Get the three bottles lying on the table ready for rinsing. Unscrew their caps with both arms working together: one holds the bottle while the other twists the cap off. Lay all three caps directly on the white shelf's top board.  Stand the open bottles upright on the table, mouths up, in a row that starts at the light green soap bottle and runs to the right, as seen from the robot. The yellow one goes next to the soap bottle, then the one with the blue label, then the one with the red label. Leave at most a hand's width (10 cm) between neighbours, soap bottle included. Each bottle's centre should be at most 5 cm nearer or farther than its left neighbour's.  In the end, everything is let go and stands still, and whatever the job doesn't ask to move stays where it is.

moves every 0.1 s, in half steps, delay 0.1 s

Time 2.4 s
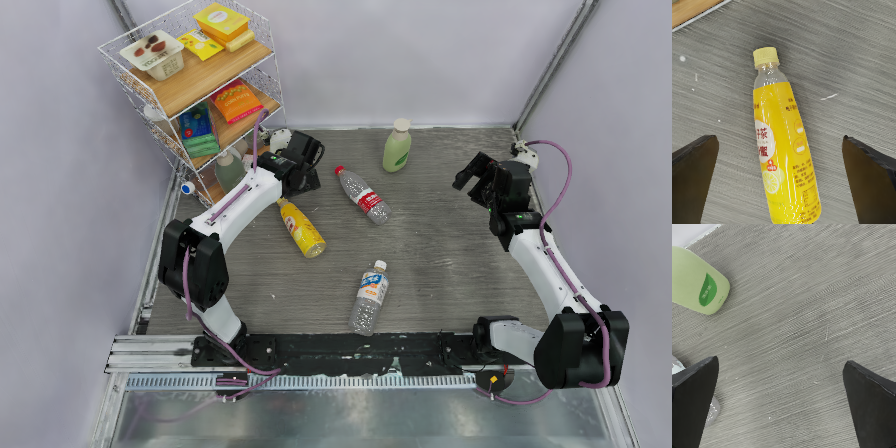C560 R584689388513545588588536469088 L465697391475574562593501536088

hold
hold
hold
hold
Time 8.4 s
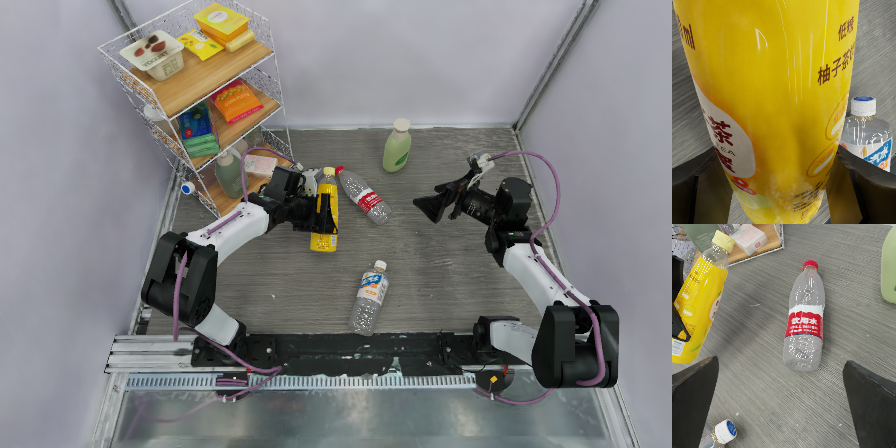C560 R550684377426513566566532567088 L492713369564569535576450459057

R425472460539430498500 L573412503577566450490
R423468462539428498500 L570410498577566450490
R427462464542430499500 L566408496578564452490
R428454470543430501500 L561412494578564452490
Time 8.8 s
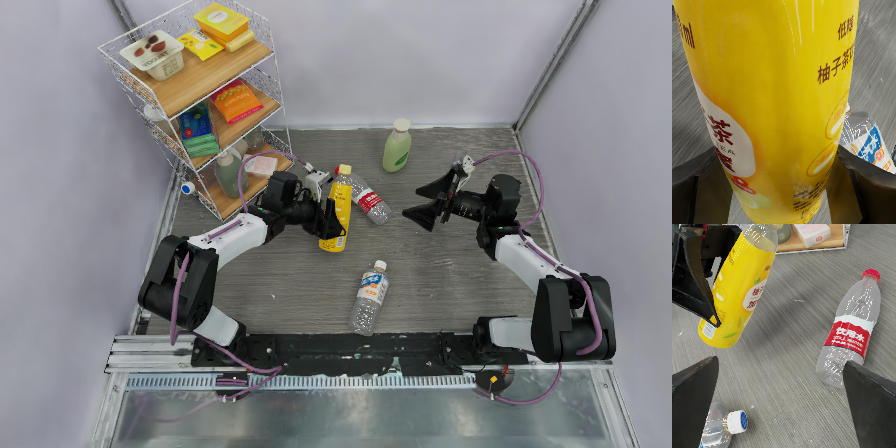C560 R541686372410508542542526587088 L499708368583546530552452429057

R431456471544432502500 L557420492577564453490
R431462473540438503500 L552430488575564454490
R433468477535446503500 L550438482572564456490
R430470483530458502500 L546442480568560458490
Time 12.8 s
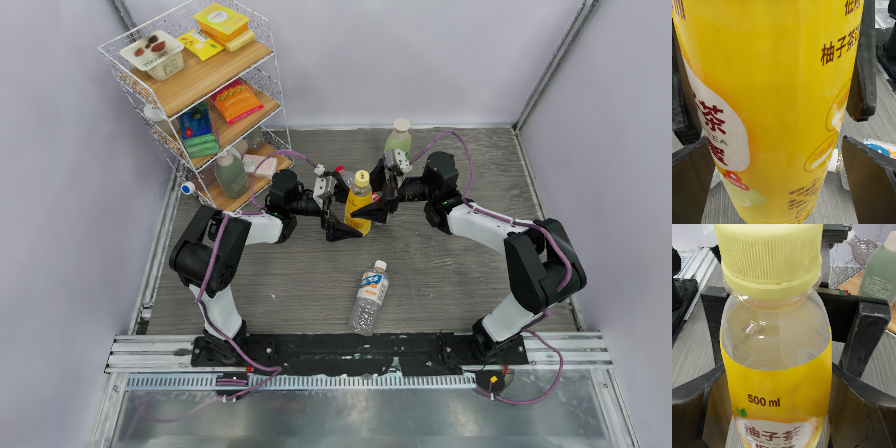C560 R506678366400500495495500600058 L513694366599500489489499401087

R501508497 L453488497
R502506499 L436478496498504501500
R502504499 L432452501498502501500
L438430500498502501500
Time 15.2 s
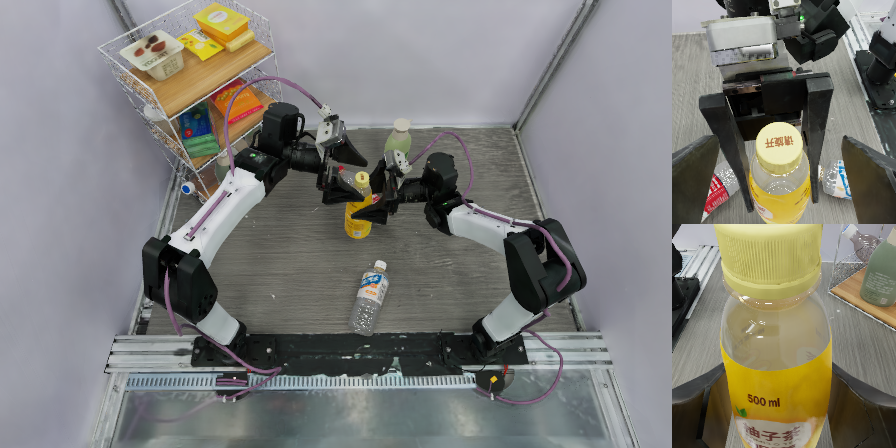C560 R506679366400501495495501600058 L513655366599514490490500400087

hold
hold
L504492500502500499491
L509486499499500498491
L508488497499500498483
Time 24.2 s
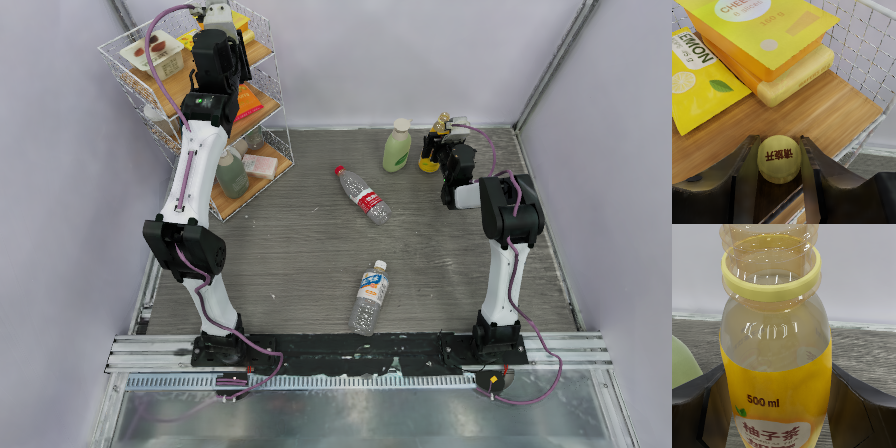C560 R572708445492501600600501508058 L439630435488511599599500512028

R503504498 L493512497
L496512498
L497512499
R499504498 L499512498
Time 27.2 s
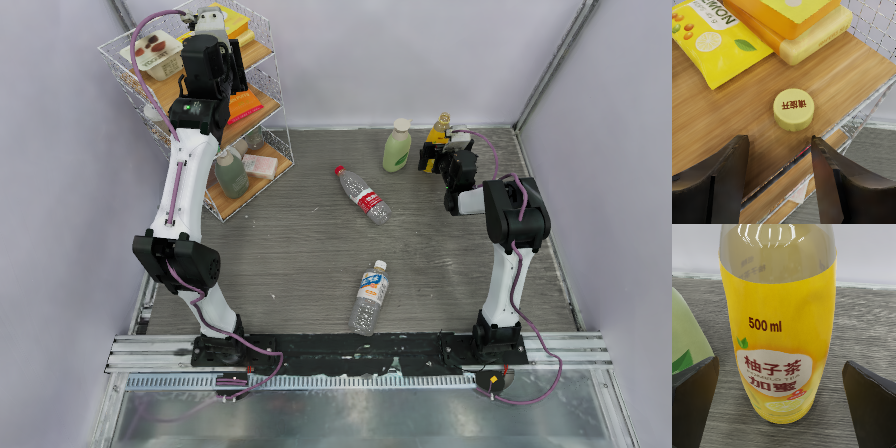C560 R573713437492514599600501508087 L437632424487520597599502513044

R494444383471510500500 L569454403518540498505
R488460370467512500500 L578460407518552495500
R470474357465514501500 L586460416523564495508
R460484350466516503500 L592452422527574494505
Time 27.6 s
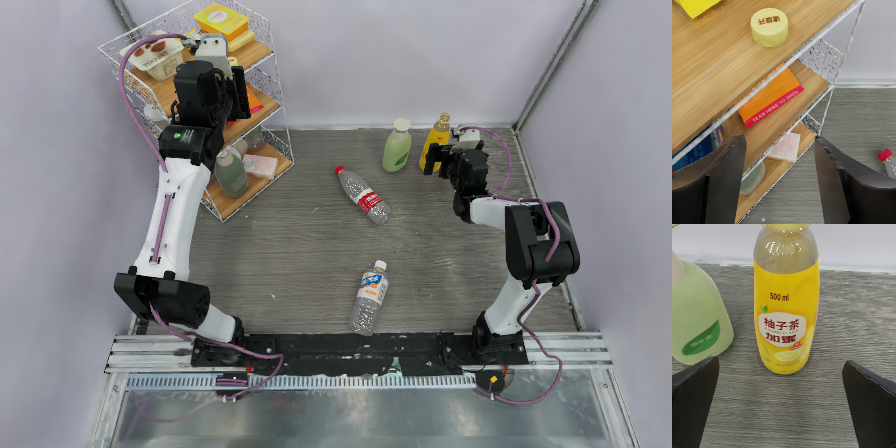C560 R572702421495522597600500505087 L442636407500526597600502499049

R453498345468520502500 L590448425532578494509
R448506341469524503500 L587444432535582492506
R444518339469526503500 L585448436536582493509
R445522338466528503500 L585446436538584492506
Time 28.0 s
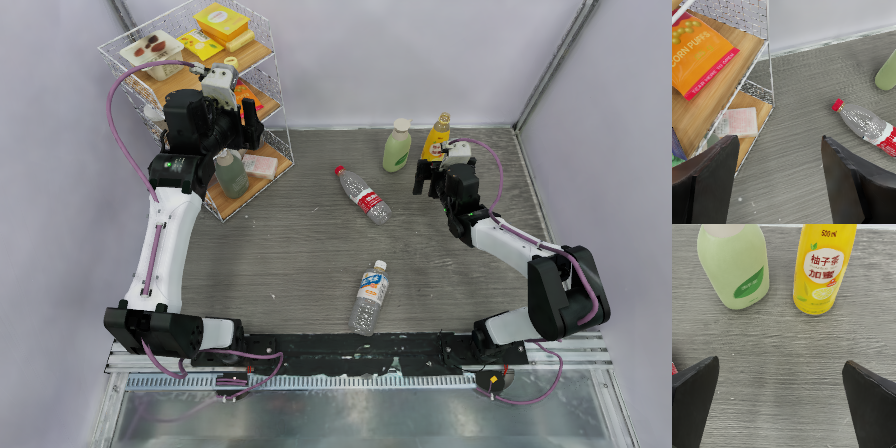C560 R560696398496532595600501503087 L451643394532529590595496468059

R448526338465530501500 L585444436539584494509
R453526338462532500500 L582446431541584493506
R454520339461532502500 L579448430542582495509
R453502345463530502500 L575456428540582496506
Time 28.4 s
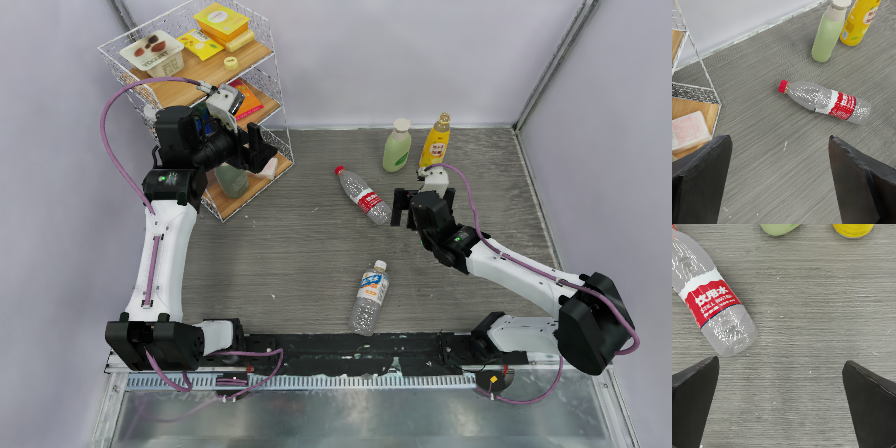C560 R542700371498549587600503500087 L460648383564525572576490436070

R453490345463530502500 L572458427540582496509
R455496346458530498500 L569466427540582496506
R458504349456526490500 L563476428536578496509
R464502355458524487500 L560486431530574495506
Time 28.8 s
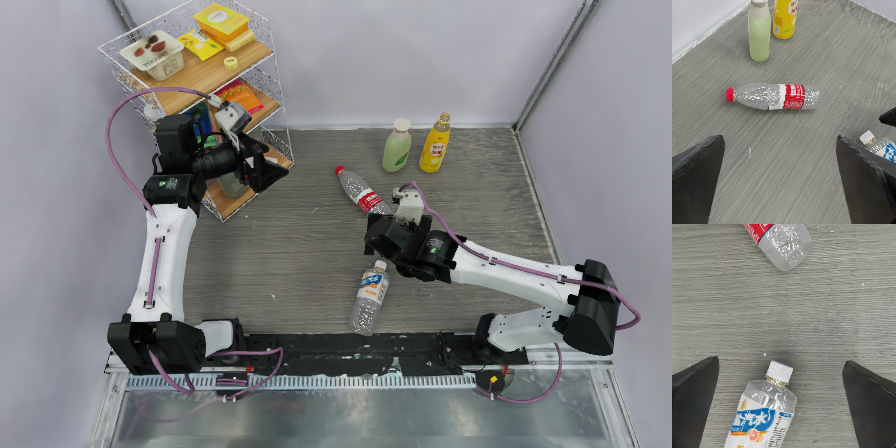C560 R527697351497563578600508498087 L467649375583520552554492416080

R474494386471516485500 L549488450526560495506
R481488412480510487500 L540490470518546495500
R506488451488508489500 L528480484518530495500
R520488475494508490500 L523468492521522496500
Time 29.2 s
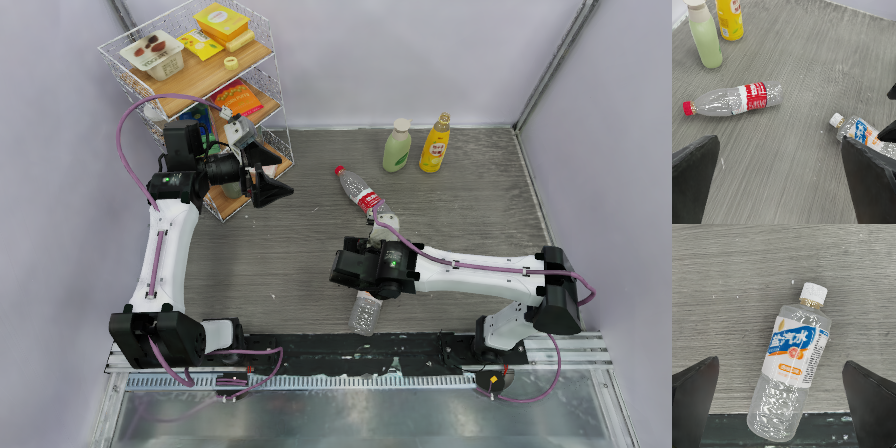C560 R516697333501574567600503495087 L472654368593519532534490406086

R527490490497508492500 L522456493526518495500
R525490494499506491500 L521454496526516495500
R521488496500504493500 L521452499526514495500
R518488498501504494500 L519452500526514495500
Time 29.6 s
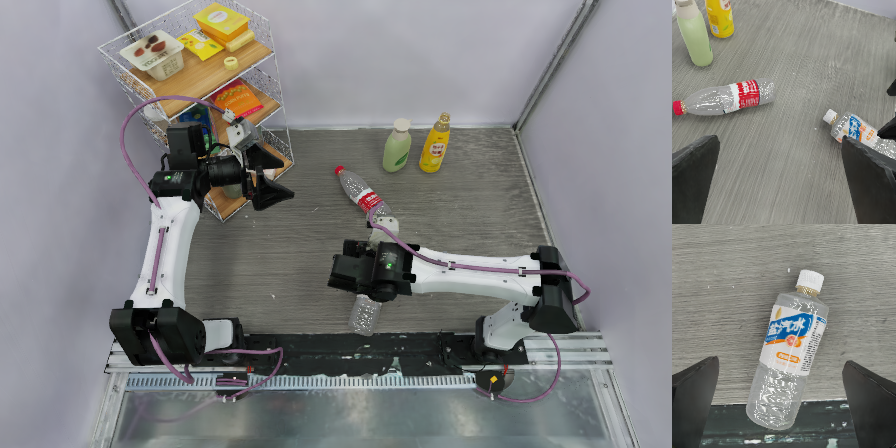C560 R517697333503575566600502493087 L472654367594518530532490406086

R515488497501502494500 L516456502526512495500
R513492499501502494500 L509466506522508498500
R512494500 L504480509516504499500
R507498500 L501490509509502499500
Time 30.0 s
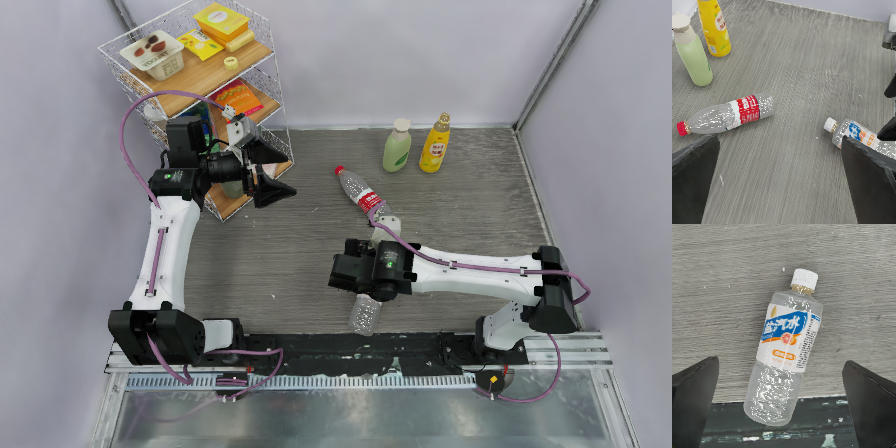C560 R518696332505576565600501491087 L474649366596514526526497404086

R504498502 L500496507
L498502504
R499498503 L498504501
R498498504 L498504501
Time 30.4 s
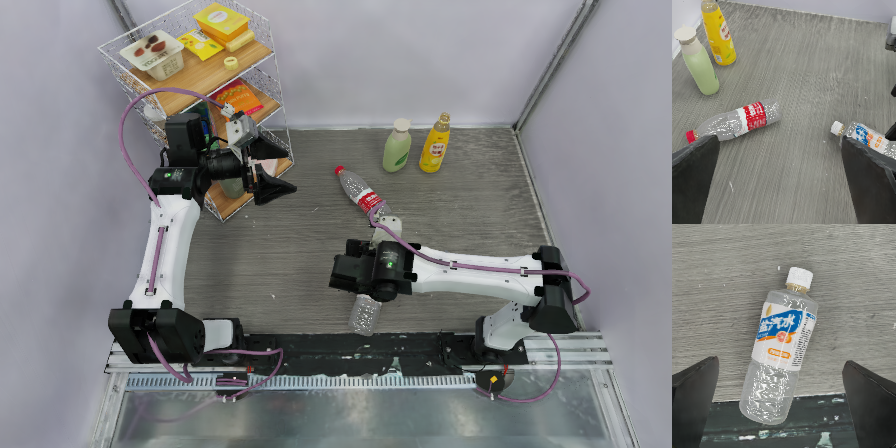C560 R519696332506576565600500491087 L475648367596513525525501403086

R498498504 L498504501
R498498504 L498504501
L498504501
L498504501
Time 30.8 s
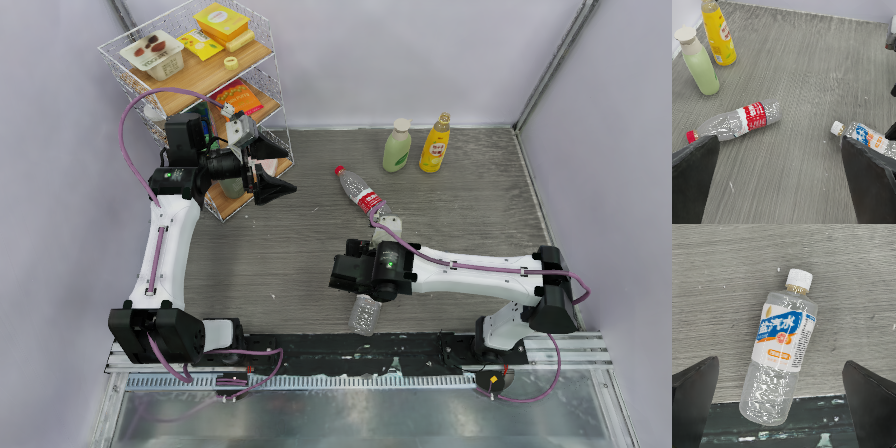C560 R519696332506575566600500491087 L475648367596513525525501403086

L498504501
L498504501
L500504500
L500504500
L500504500
L498504501
L500504500
R495514489486502504500
R490528478472504508500
R486546466454510513500 L498504501
R481562455439514516500
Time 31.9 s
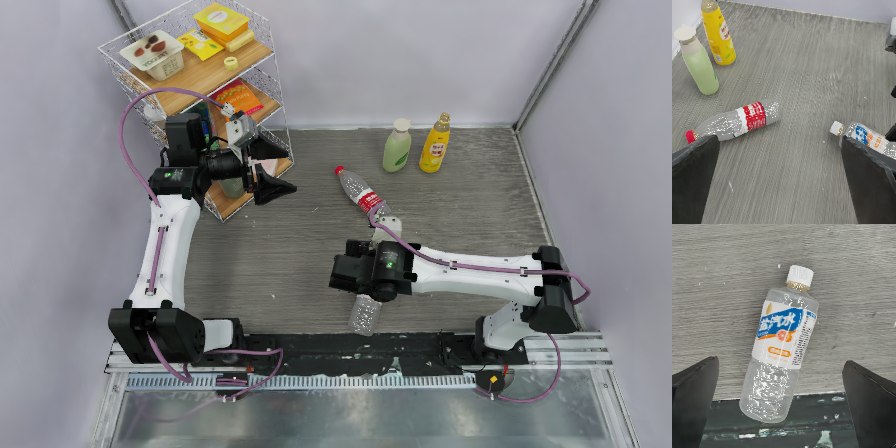C560 R519697331506578563600500491087 L475648367596513525525501403086

R477570457431520518500
R474572455428522520500
R472574454429520522500
R475574454430520524500
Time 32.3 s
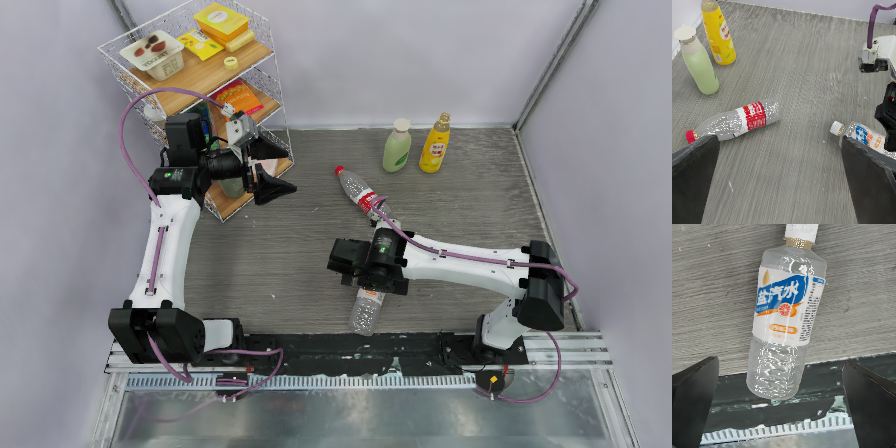C560 R517705328507592540598501481087 L475648367596513525525501403086

R479580456435518521500
R480582461441518519500
R479584468450514518500
R480584472458514515500
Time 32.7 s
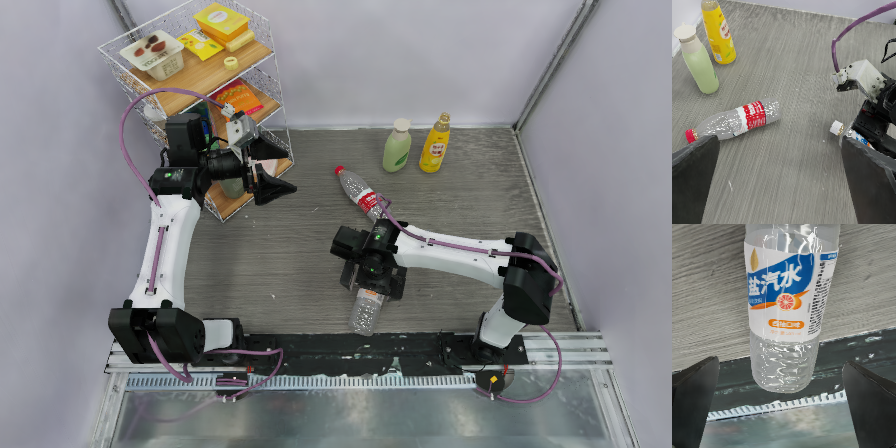C560 R516717325503599512595500469087 L475648367596513525526500403086

R484586479470510512500
R487586484480506510500
R495574484485504507500
R499562484487504506500
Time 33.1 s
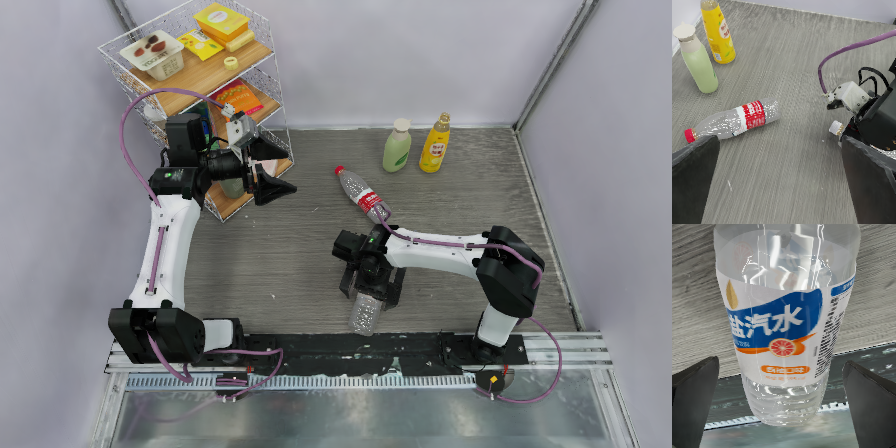C560 R516730324503600503594498466087 L475648367596513525526500403086

R499538487489504505500
R499524487490504506500
R500514488489504505500
R503512486489504505500
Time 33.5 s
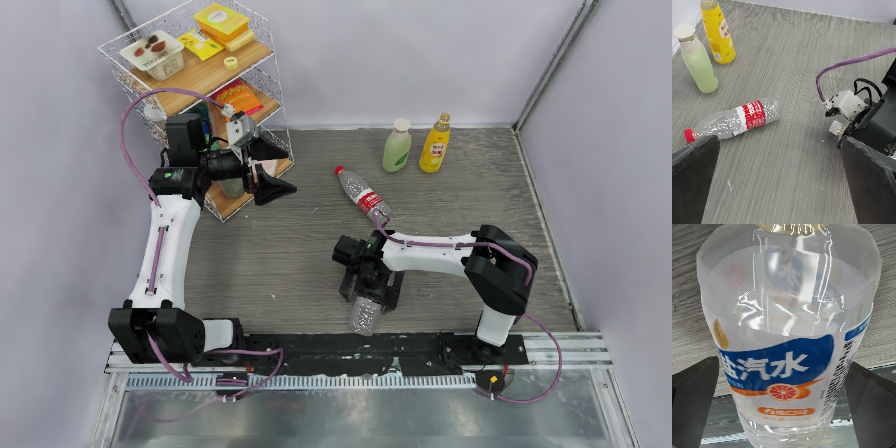C560 R515733324502600503594499466087 L475648367596513525526500403086

R505510485488504503500
R506510484488504503500
R505508485489504502500
R502506489494502502500
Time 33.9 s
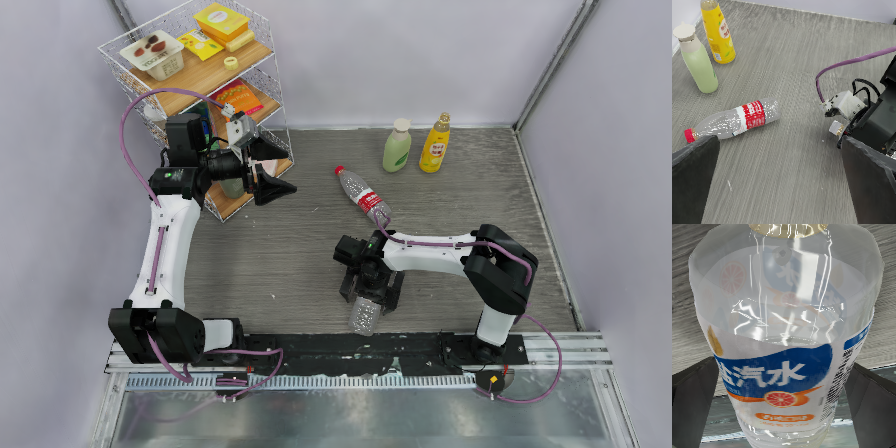C560 R516734323501600500594499465087 L475648367596513525526500403086

R498502494
hold
hold
hold
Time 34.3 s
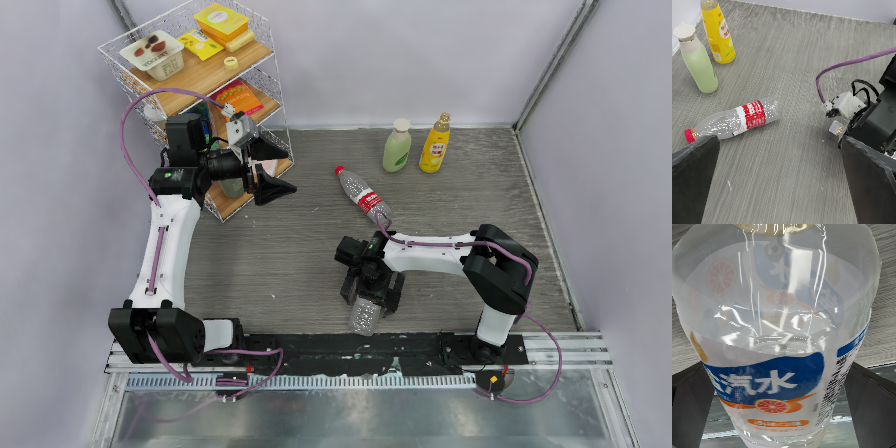C560 R516734322501600498593499465087 L475648367596513525526500403086

hold
hold
R503500501500500500460
R503500501500500500460
R502500499500500500460
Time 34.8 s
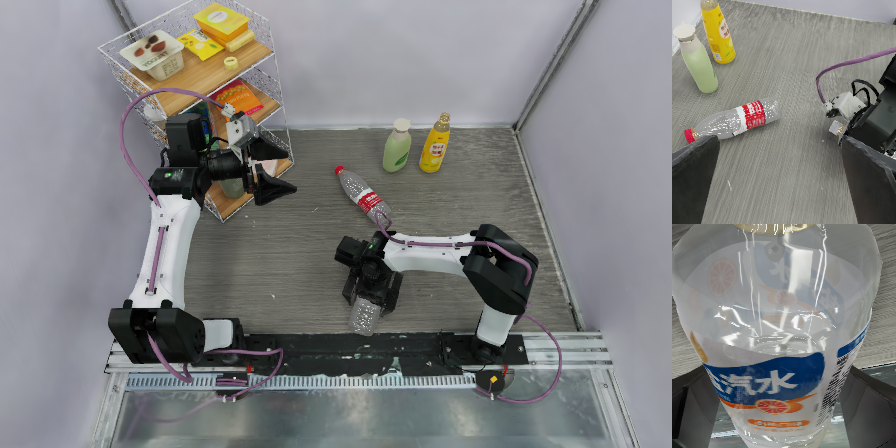C560 R516734322501600498593499464068 L475648367596513525526500403086

R500498500500500500460
R502498499500500500460
R500498500500500500460
R506482498499498498490
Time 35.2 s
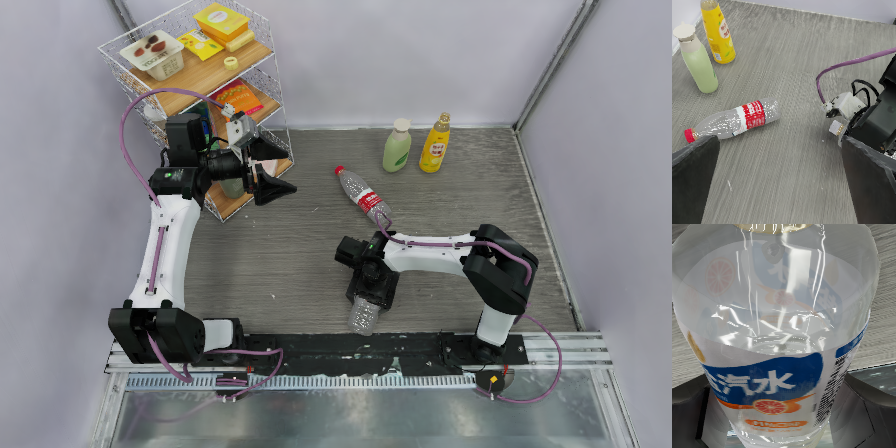C560 R516734322501600498593499464058 L475648367596513525526500403086

R511466498500496496490
R503442508507488503490
R497420518515480509490
R481406541531466523490
R475404554541456531490
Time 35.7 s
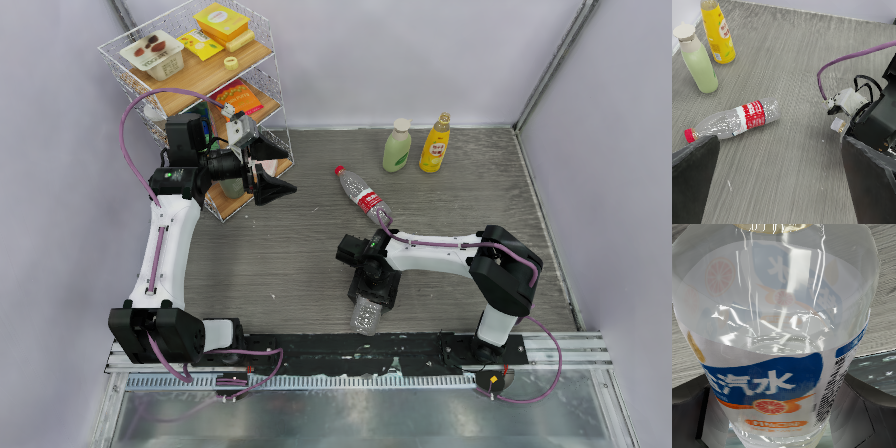C560 R516730322500600499595500468058 L475648367596513525526500403086

R475416564550450534490
R471424569554444536490
R470432572559442540490
R472438571562440541490
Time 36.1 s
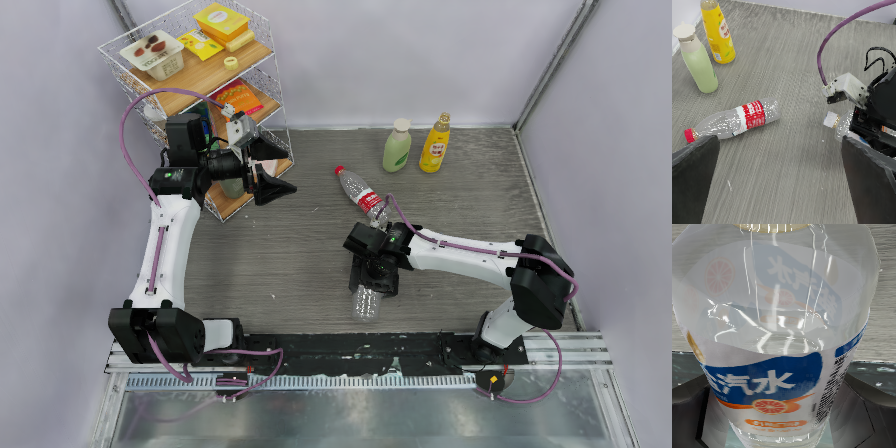C560 R514718328479596517597522494058 L475648367596513525526500403086

R469436570563440543490
R461430573565438546490
R454424570565436549490
R452420566566434550490
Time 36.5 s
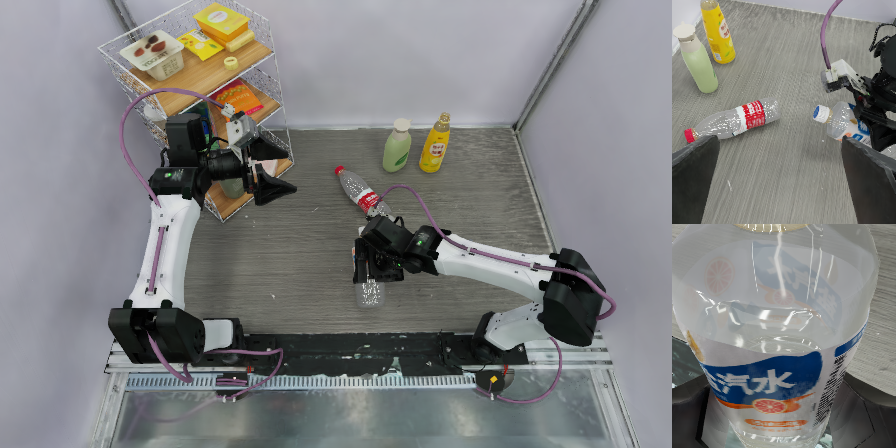C560 R514713335460587529591535521058 L475648367596513525526500403086

R450414563567434552490
R450410559568432554490
R450404556569432555490 L513502499503508501500
R451400553572432556490 L528506496503516501500
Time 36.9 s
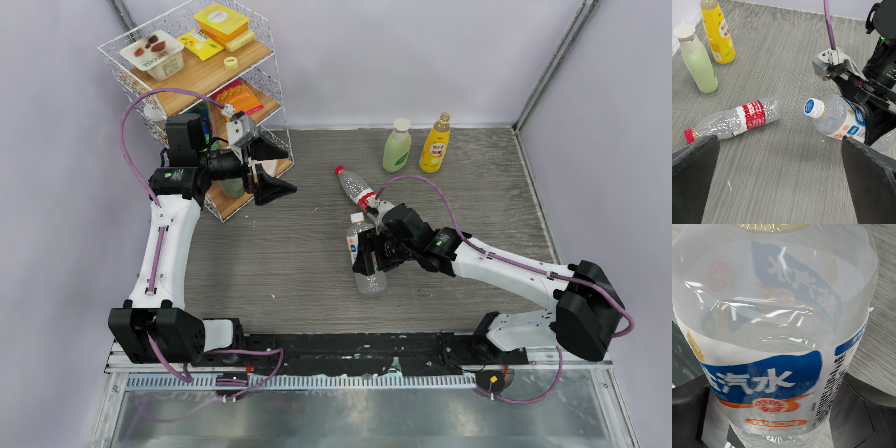C560 R512708343437570533575543551058 L475648367596513525526500403086

R454396551573432558490 L553510497506530501500
R457394547575430557490 L577508493506542501500
R460394545575430557490 L588498493508546497500
R463400543575430554490 L590494492507546496500
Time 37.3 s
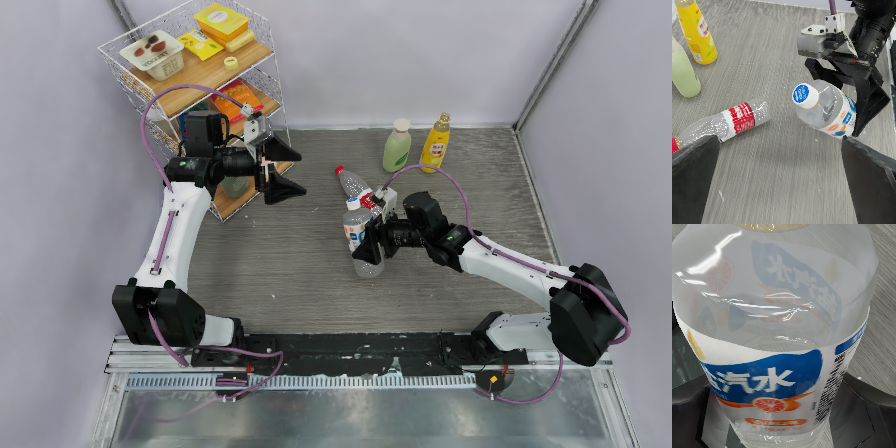C560 R510699351414543527545540580058 L484653369598516511511498401086

R469410537574432552490 L583490489507538496500
R474410533574432552490 L580482491506532494500
R478410536573436551490 L575480490506522494500
R482408538572440549490 L572476490507514493500
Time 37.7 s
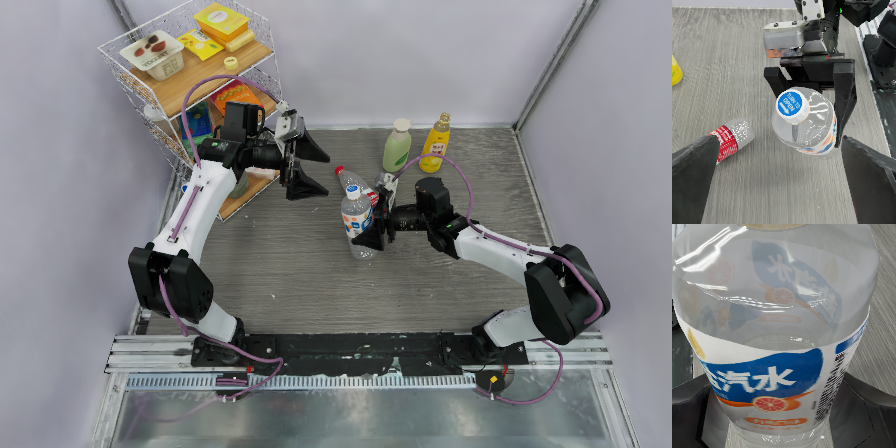C560 R508695358403521511516529594058 L496656369599516495495496400086

R482410538565452542490 L568474492509508492500
R483416537559464536490 L566480496508502495500
R487430525547476525490 L562490496507500496500
R490446518534486516490 L560488497507498496500
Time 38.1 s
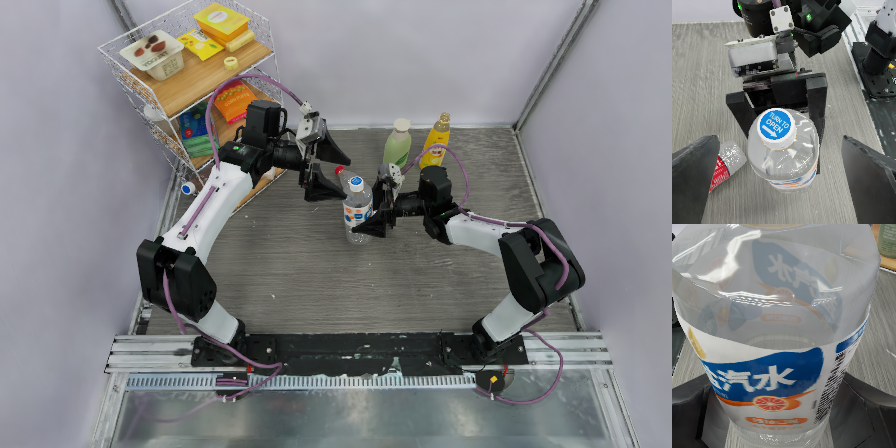C560 R506690364400505497498512599058 L506656367598515490490497400086

R493456512525492513490 L550488496507500496500
R495460510521496510490 L542490495507500496500
R496464512520496509490 L527488497505500497500
R495468510516496506490 L517492501
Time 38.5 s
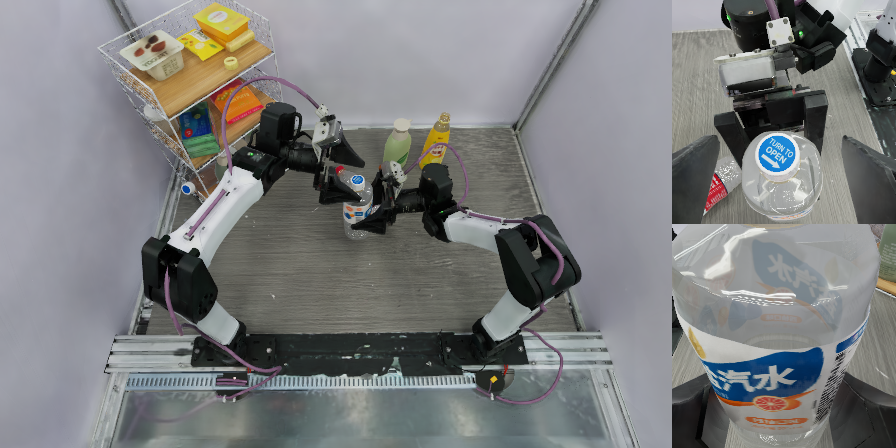C560 R506688364400503495495508600058 L512656366598514489489499401086

R495470510516496506490 L509490503
R497474509513498506490 L507490503
R498482508510498505490 L508490502
R500492504 L508490502
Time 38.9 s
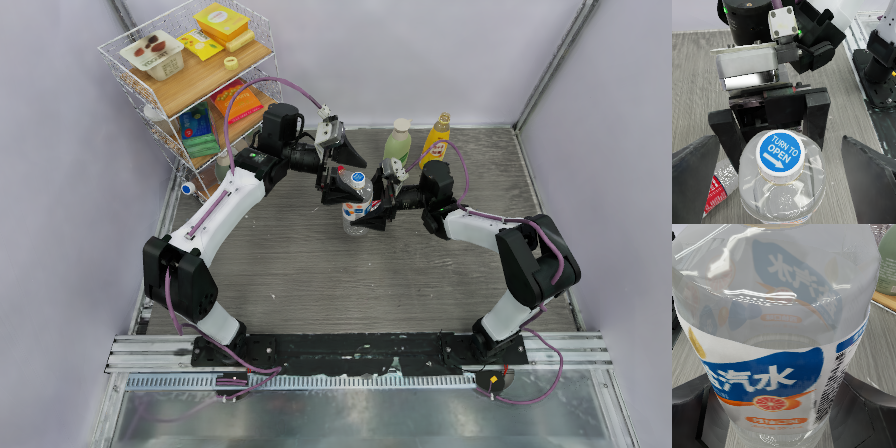C560 R505685365400501494494503600058 L512656366598514490490499401086

R499498503 L507490500
L504492500
L503494501
L501494502
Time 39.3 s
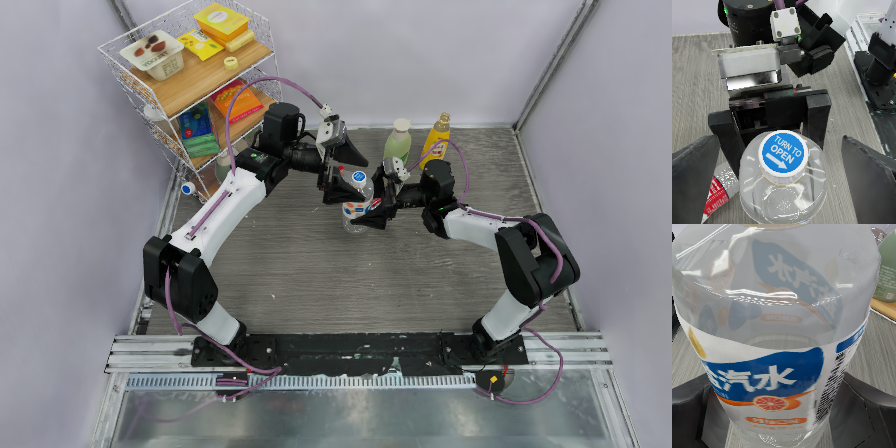C560 R505685365400500493493501600058 L513656366599514490490500401086

L500496500
hold
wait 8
L496496498502500499483
L494494494500500500483
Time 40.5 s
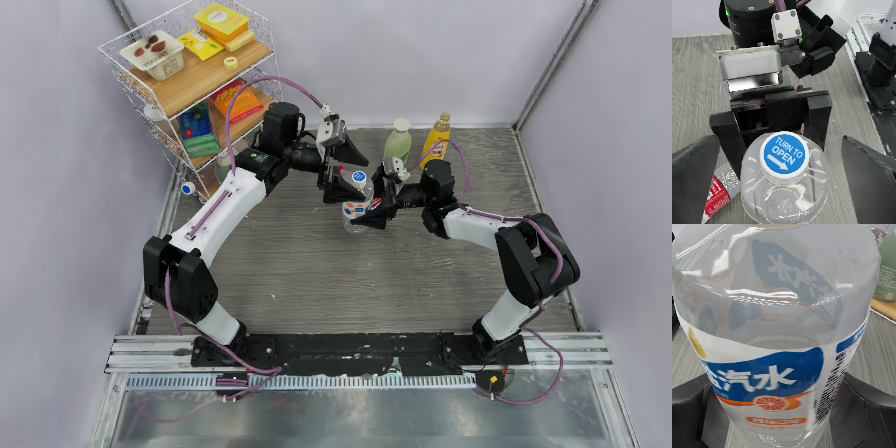C560 R505685365400500493493501600058 L513655366599513490490500401082

L494494494500500500470
L494494494500500500481
L494494494500500500460
L494494494500500500460
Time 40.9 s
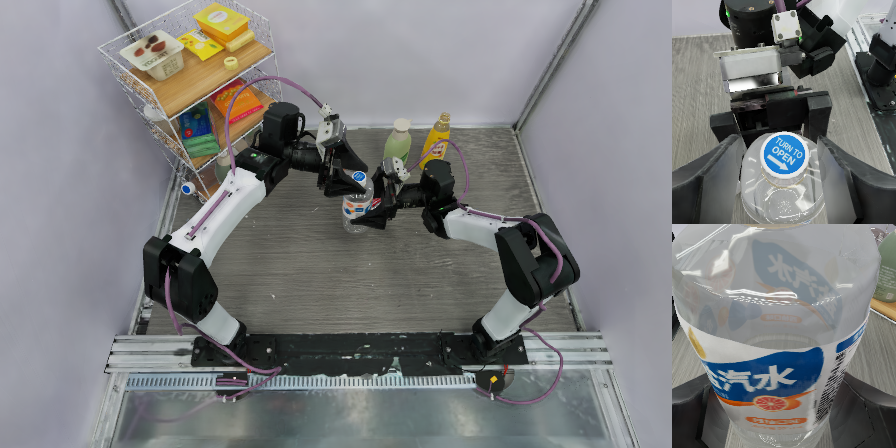C560 R505685365400500493493501600058 L513655366599513490490500401048

L494494494500500500460
L496494498503500501471
L496494498503500501471
L496494498502500499471
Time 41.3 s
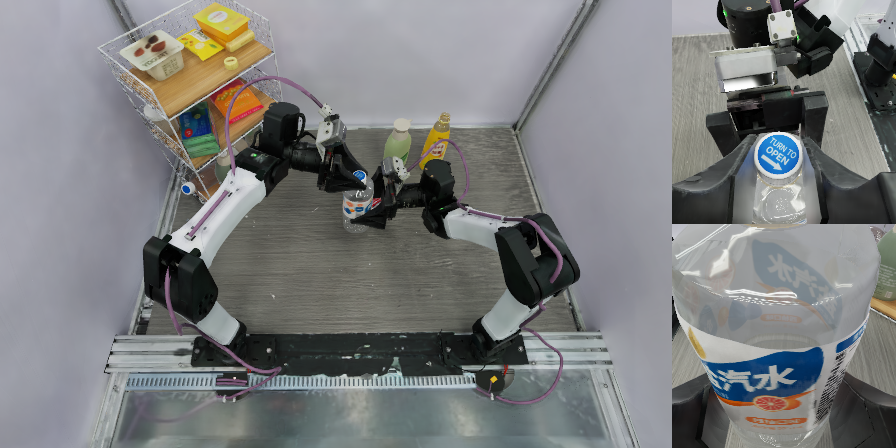C560 R505685366400500494494501600058 L513655366599514490490499401029

R499500510500514500490 L497494509502486499490
R500500522500528500490 L497492521502472499490
R504500528500546500490 L496492527502454499490
R510500534498562501490 L493492530501440497490
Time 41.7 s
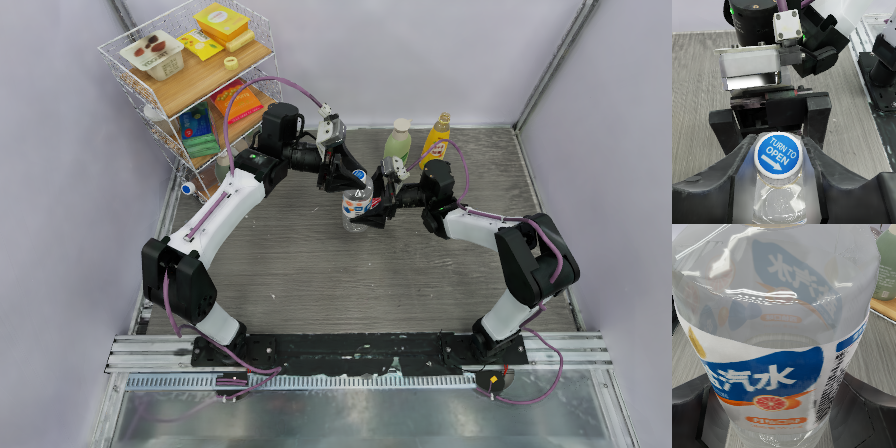C560 R505685367400500497497501600058 L513655367599514495495499400029

R517500534498574501490 L492492529501430497490
R523500540498584501490 L489492535500424496490
R528502544497588502490 L486494537500420496490
R533504543496590500490 L484496539501420494490
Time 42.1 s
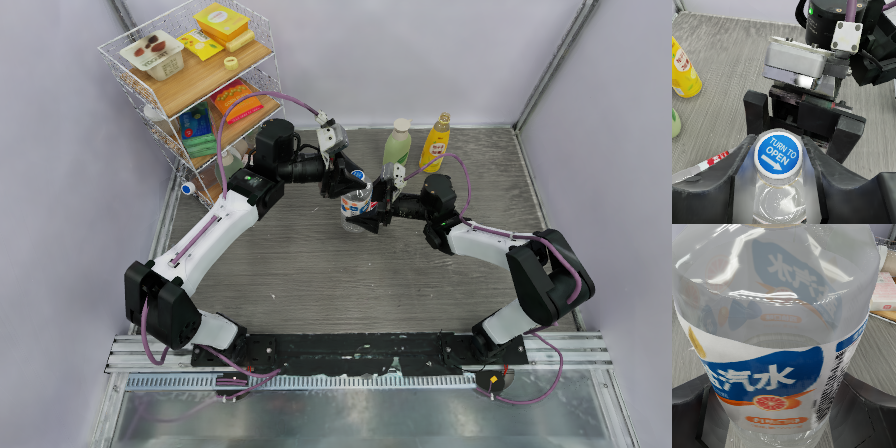C560 R505684367403500523523500597058 L512655367596516522522500402029

R538506540496588500490 L481498536501420494490
R541506538496588500490 L478496533501420494490
R544508531497584502490 L478496528500424493490
R546506530497582502490 L479496526500426493490
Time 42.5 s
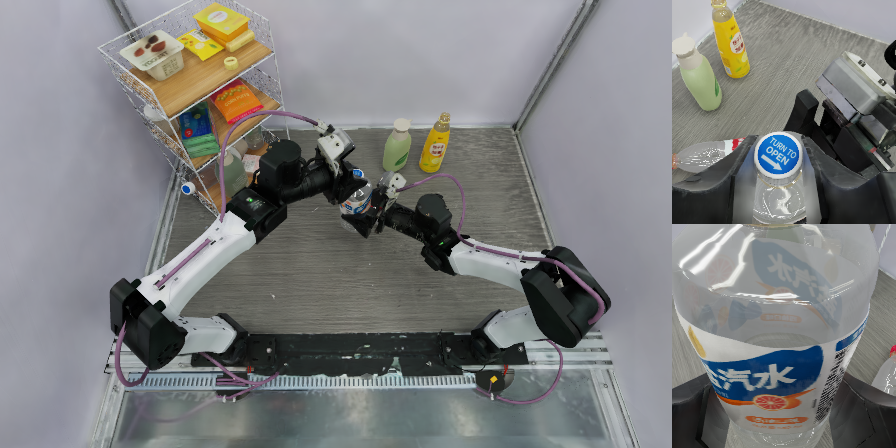C560 R505684368415501553553500585058 L511654368584516552553502415029

R544502524498574504490 L484502520498434494490
R541498519498568504490 L488502515498440494490
R534498512499554503490 L495504508498456494490
R526498507500542504490 L503504501497468492490
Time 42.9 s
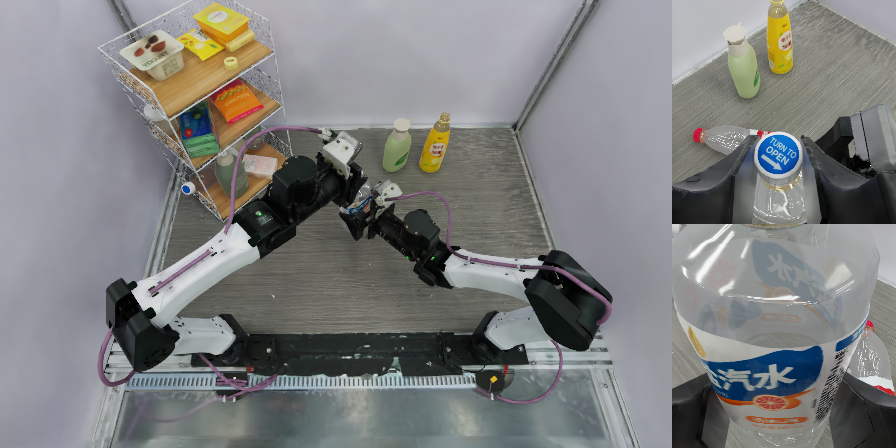C560 R505685369433502574574500567058 L510653369566515574574504433029

R520498506500528504490 L507502500497482492490
R516496506500518504490 L511500498498492494490
R514496507500512504490 L510494501497496495490
R514494507500510504490 L512486500
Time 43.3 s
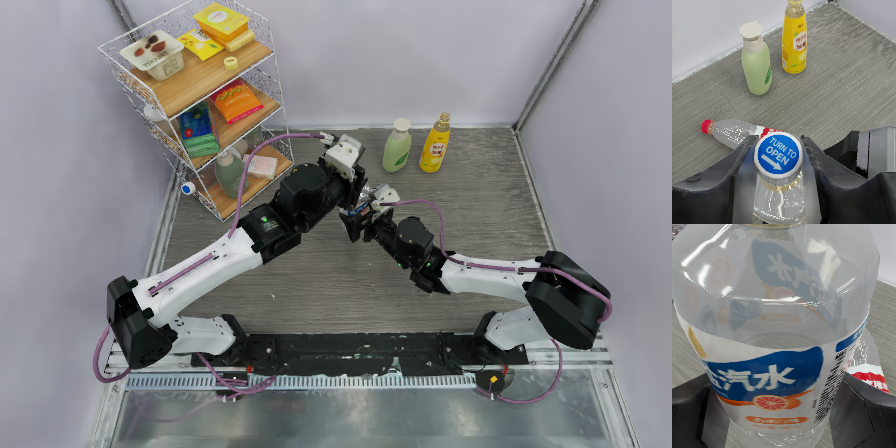C560 R506686368440503580580499560058 L510652368560515579579503439029

R514494507500510504490 L513472501
R510492505500506504490 L512466504500498496490
R508494502500504504490 L513478506
R507492503500504504490 L513498506
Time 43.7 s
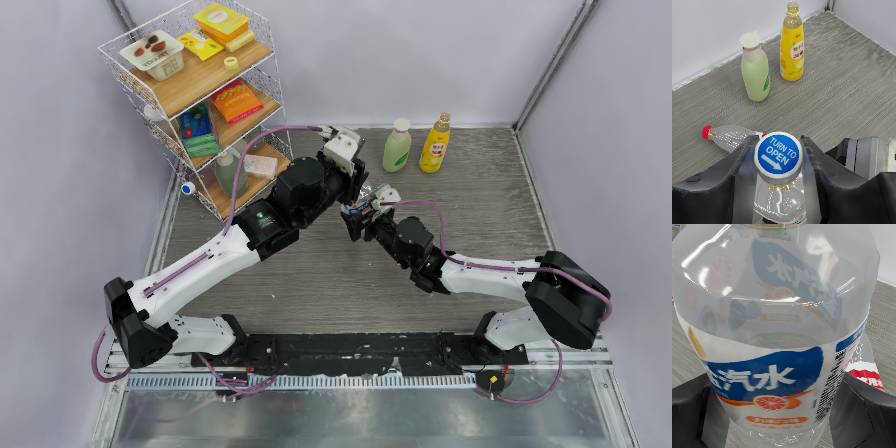C560 R506686369442503581581499558058 L510646368560513579579502439029

R504492500502504506490 L513514506
R504492500 L512518507
R504492500 L512514507
R502492499 L513512509
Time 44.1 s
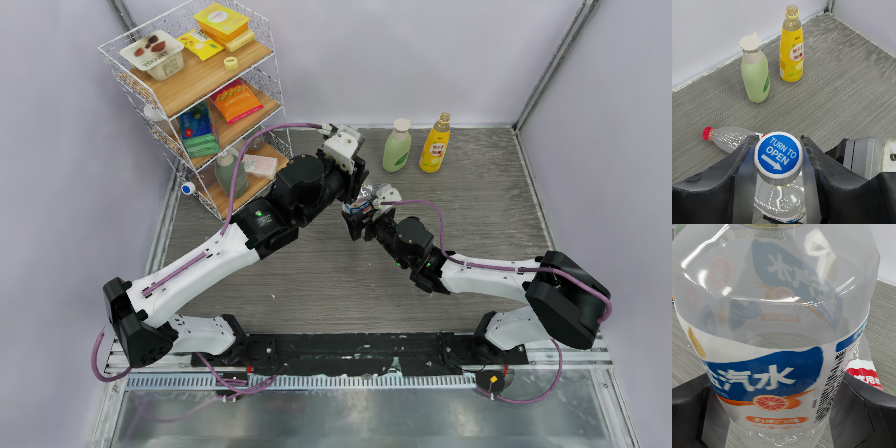C560 R507686369444503583583500556058 L510646368560514579579502439029

R502494499 L512510507
R501496497 L509504506
L504496502
L501490502
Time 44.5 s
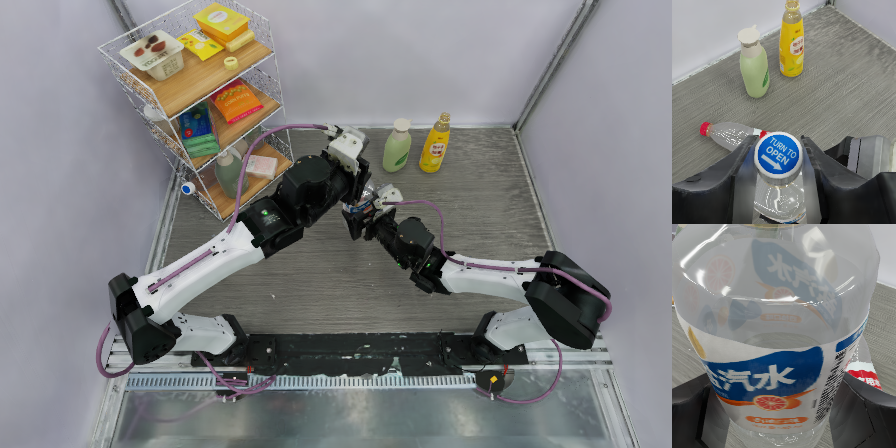C560 R507685370444502583583501556058 L511648368559516579580502440029

L501492502
L500494500
hold
hold
